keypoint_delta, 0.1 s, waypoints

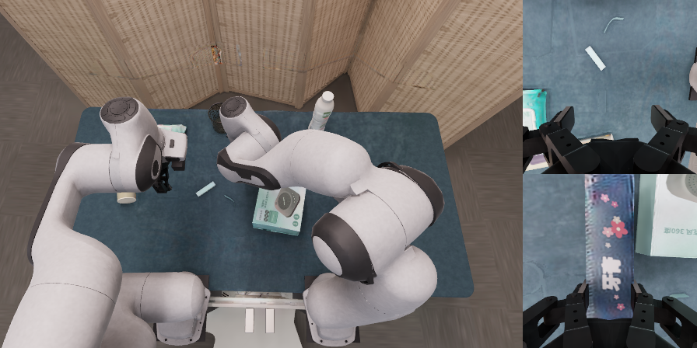R -24 969 410, 13 99 -2, -14 0 -99, 41. L -258 810 302, 0 100 -1, 1 -1 -100, 85. Camera 1103, 1 94 35, 100 -1 0

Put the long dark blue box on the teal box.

R542459440500499460511499539
